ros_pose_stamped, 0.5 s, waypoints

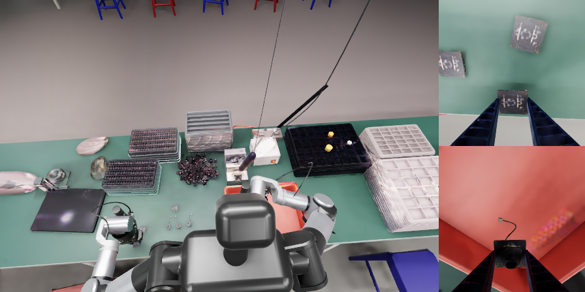R 255 -116 120, 0 0 -100, -77 -64 0, 37. L 183 474 43, -1 0 -100, 9 -100 0, 37. Camera -107 40 1315, 56 -2 -83, -7 -100 -2
right_pose: {position: {x: 0.2553, y: -0.1162, z: 0.1202}, orientation: {x: -0.906, y: 0.422, z: 0.000, w: 0.001}}
right_gripper: {position: 0.0371}
left_pose: {position: {x: 0.1835, y: 0.4736, z: 0.0427}, orientation: {x: -0.999, y: -0.046, z: 0.004, w: 0.000}}
left_gripper: {position: 0.0368}

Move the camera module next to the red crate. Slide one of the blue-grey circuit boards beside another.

right_pose: {position: {x: 0.2506, y: -0.0403, z: 0.1206}, orientation: {x: -0.929, y: 0.371, z: -0.002, w: 0.002}}
right_gripper: {position: 0.0187}
left_pose: {position: {x: 0.1873, y: 0.4420, z: 0.0405}, orientation: {x: -1.000, y: -0.027, z: 0.000, w: 0.001}}
left_gripper: {position: 0.0188}
